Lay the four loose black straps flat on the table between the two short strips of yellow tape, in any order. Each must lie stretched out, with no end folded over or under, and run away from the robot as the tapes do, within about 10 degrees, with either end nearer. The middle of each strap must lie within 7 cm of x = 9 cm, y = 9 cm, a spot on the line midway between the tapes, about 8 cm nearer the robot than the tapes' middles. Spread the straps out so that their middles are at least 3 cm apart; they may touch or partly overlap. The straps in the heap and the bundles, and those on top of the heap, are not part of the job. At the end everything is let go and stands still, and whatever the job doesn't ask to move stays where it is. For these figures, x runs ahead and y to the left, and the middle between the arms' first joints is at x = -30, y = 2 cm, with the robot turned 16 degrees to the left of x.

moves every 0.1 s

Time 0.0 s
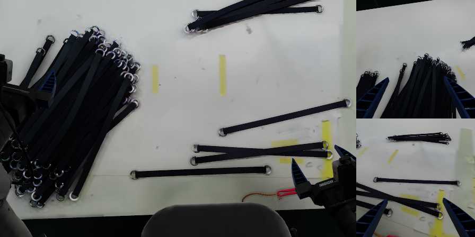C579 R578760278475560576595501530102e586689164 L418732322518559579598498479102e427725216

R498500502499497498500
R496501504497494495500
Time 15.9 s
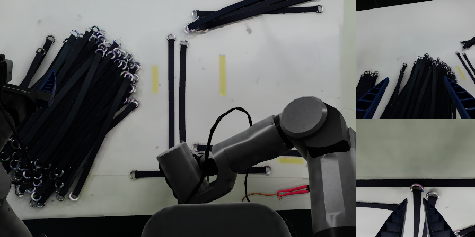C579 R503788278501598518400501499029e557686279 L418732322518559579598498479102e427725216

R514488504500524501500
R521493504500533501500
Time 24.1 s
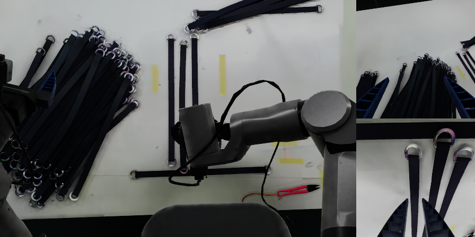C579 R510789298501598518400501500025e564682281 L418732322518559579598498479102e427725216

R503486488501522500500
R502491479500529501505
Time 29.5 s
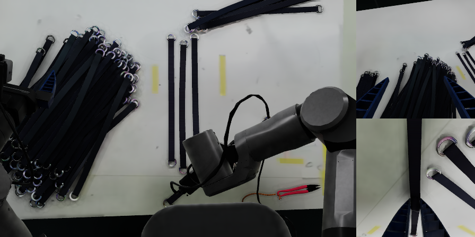C579 R527789281514598513431500572016e565678282 L418732322518559579598498479102e427725216

R512500536500471500490
R502500538500471500490
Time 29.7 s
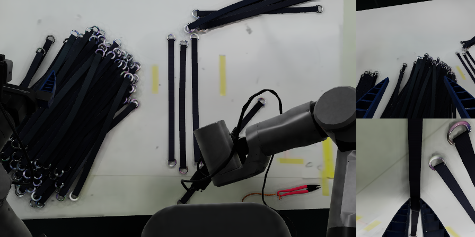C579 R529790288510598515416501555016e569677282 L418732322518559579598498479102e427725216

R498498542501471499490e510496499
R490498545501472499490e508503498
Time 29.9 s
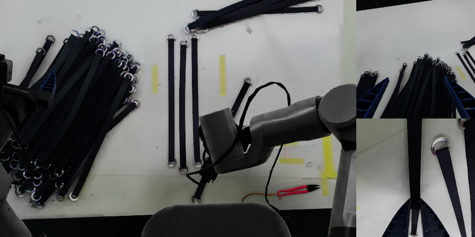C579 R528789297508598517406502534016e570676282 L418732322518559579598498479102e427725216

R486500543500475500490
R483500539500480501490
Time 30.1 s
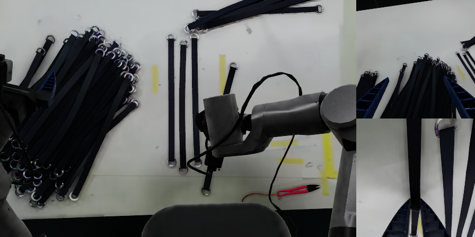C579 R525790305505598518402501517016e570676282 L418732322518559579598498479102e427725216

R482499537500483501490e491505500
R485500529500488500490e492510498
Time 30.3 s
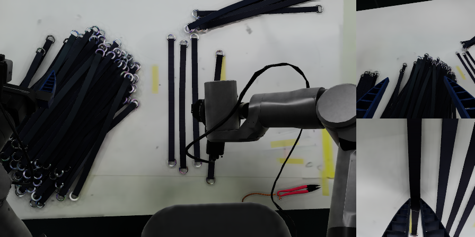C579 R522789312503598518400502505016e568676282 L418732322518559579598498479102e427725216

R486502522500493501490
R489504512500496500490
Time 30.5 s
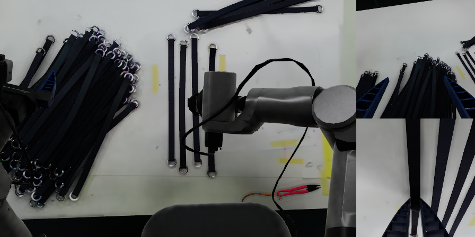C579 R520790316502598518400501501016e566678282 L418732322518559579598498479102e427725216

R493505508500498500490
R495503503500498500514
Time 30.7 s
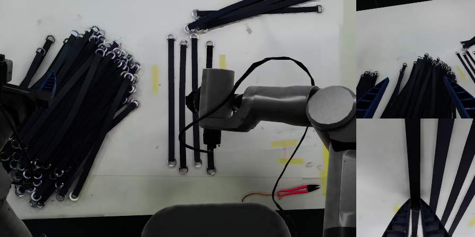C579 R519790317501598519400502499016e565679282 L418732322518559579598498479102e427725216

R498502501500500500511
R498501499500500500508e503506497
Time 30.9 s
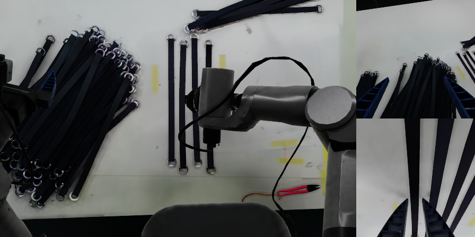C579 R518791318502598519400502499026e565679282 L418732322518559579598498479102e427725216

Re503506497
R499501498
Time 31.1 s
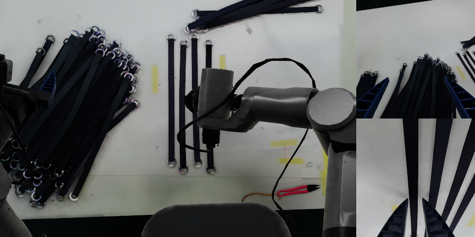C579 R518791317501598519400502499026e565680281 L418732322518559579598498479102e427725216

hold
hold
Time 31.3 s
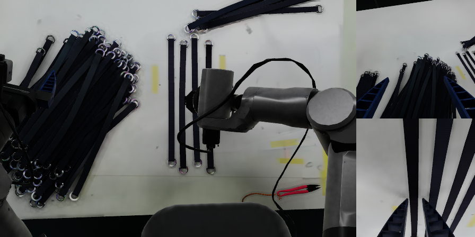C579 R518791317501598519400502499026e565680281 L418732322518559579598498479102e427725216

hold
hold
hold
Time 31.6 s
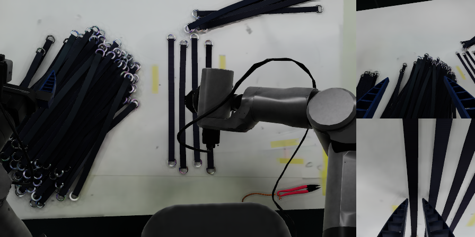C579 R518791317501598519400502499026e565680281 L418732322518559579598498479102e427725216

hold
R500494499
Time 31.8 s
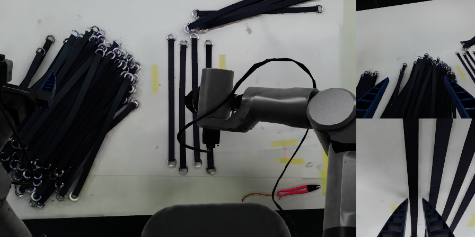C579 R518791317502598519400502499026e565680281 L418732322518559579598498479102e427725216

R500487499
R502471500
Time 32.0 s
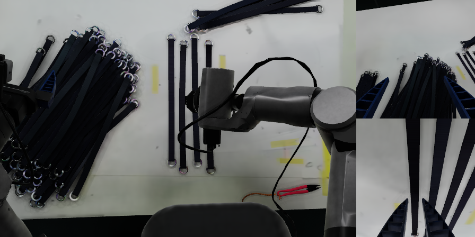C579 R519787316502598518400502499026e567678282 L418732322518559579598498479102e427725216

R505458501
R527459499500503501512
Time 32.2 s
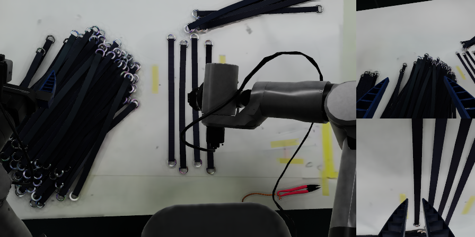C579 R521779316501598518400502500028e572672282 L418732322518559579598498479102e427725216

R547467496500505501511
R556482494500506500510e551485485
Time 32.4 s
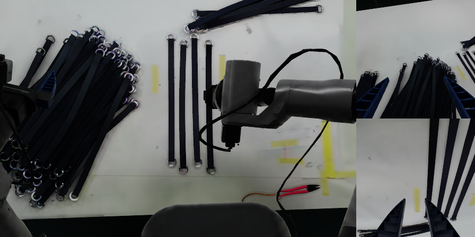C579 R532773316502598518400501503037e582667281 L418732322518559579598498479102e427725216

R549491493500505500500e543493483
R533497492500504500500
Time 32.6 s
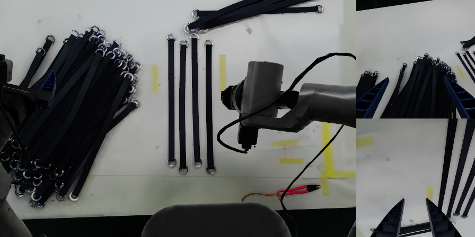C579 R541772314503598518400502507039e589666278 L418732322518559579598498479102e427725216

R520497496
R507498498
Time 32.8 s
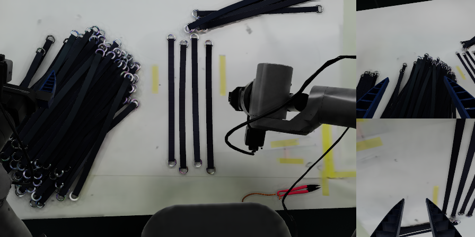C579 R544771314503598519400502508039e592665276 L418732322518559579598498479102e427725216

R503500499
R499501498
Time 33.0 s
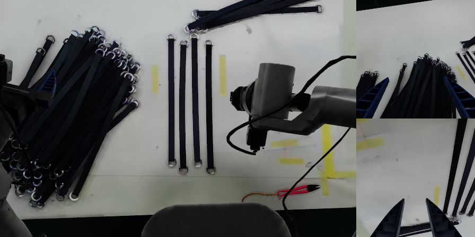C579 R544771314503598519400502508039e592665276 L418732322518559579598498479102e427725216

hold
hold
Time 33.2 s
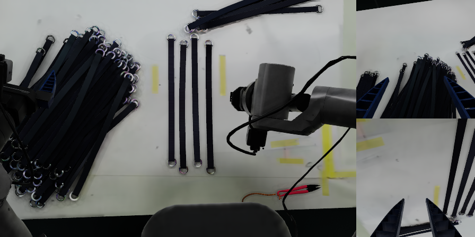C579 R544771314503598519400502508039e592665276 L418732322518559579598498479102e427725216

hold
hold
